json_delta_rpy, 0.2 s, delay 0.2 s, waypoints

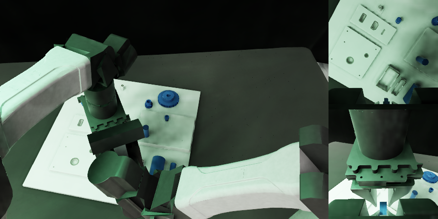R 247 47 116, 92 24 -31, 25 -97 1, 10. L 270 54 125, 17 4 -98, 26 -97 1, 21. Camera -121 -8 717, 62 -8 -78, -13 -99 0

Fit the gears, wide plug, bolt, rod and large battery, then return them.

{"right": {"position": {"x": 0.2, "y": 0.1, "z": -0.6}, "rotation": {"roll": 0.1, "pitch": 0.1, "yaw": 0.1}, "grip": 0.46}, "left": {"rotation": {"roll": 0.3, "pitch": 0.6, "yaw": -0.3}, "grip": 0.00}}
